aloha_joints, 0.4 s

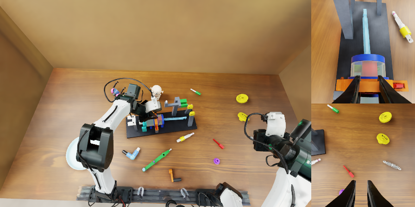R joints -36 60 80 -75 -17 -29, 220 -343 308, 62 -7 -78, -4 -100 6, 16. L joints -11 110 79 -43 42 62, 373 52 115, 6 -70 -71, -98 -17 9, 22. Camera 12 40 895, 49 1 -87, 3 -100 0
[-0.187, 1.928, 1.381, -0.755, 0.732, 1.079, 0.23, -0.620, 1.048, 1.396, -1.301, -0.292, -0.514, 0.17]

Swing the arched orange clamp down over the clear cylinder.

[-0.189, 1.902, 1.335, -0.703, 0.728, 1.078, 0.10, -0.620, 1.048, 1.396, -1.301, -0.292, -0.514, 0.18]
